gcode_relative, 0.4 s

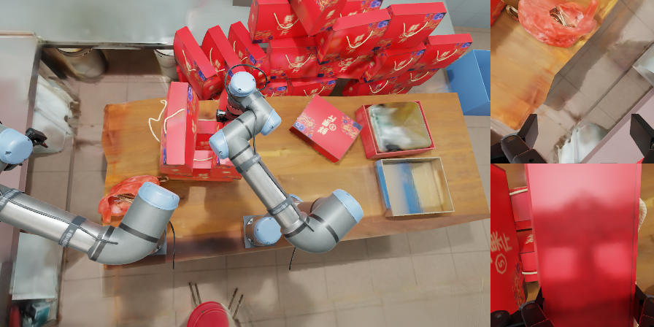R 423 -123 534, 0 0 -100, -15 -99 0, 70. L 305 568 575, 0 0 -100, -65 76 0, 88. Camera 13 -13 1515, 24 -15 -96, -6 -99 13

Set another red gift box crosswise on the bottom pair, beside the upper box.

T1 G91 G1 X16.8 Y45.0 Z-27.7 A0.0 B0.0 C3.0 S29.8
